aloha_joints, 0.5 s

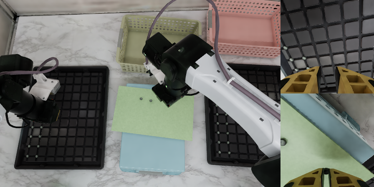R joints 38 123 112 -81 0 2, 323 -57 115, -3 -2 -100, 57 -82 0, 7. L joints 4 92 68 -65 -1 15, 283 320 101, 3 0 -100, -22 -98 -1, 18. Camera 145 32 694, 32 0 -95, -3 -100 -1
[0.066, 1.598, 1.192, -1.133, -0.016, 0.262, 0.19, 0.670, 2.141, 1.955, -1.421, 0.001, 0.031, 0.08]

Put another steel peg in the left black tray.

[-0.163, 1.643, 1.374, -1.295, -0.015, 0.115, 0.19, 0.540, 1.949, 1.791, -1.429, 0.001, 0.062, 0.03]
